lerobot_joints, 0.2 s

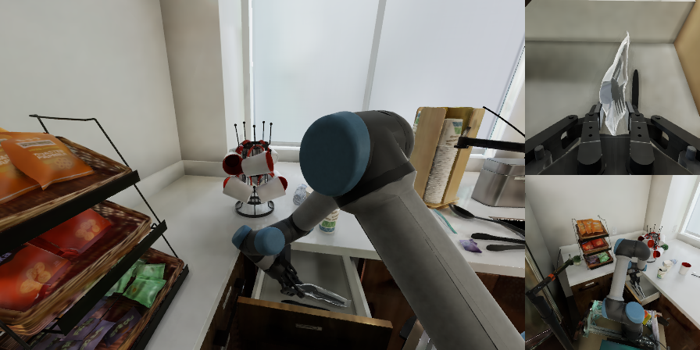R joints -191 -45 99 -110 -120 144, 480 -86 -125, -59 -40 -70, -57 82 0, 28. Camera 203 411 504, 64 -69 -34, -74 -68 0
{"j1.pos": -191.1, "j2.pos": -44.8, "j3.pos": 99.4, "j4.pos": -109.5, "j5.pos": -120.4, "j6.pos": 144.3, "grip.pos": 33}

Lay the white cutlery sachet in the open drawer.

{"j1.pos": -191.1, "j2.pos": -45.4, "j3.pos": 99.2, "j4.pos": -108.7, "j5.pos": -120.4, "j6.pos": 144.3, "grip.pos": 59}
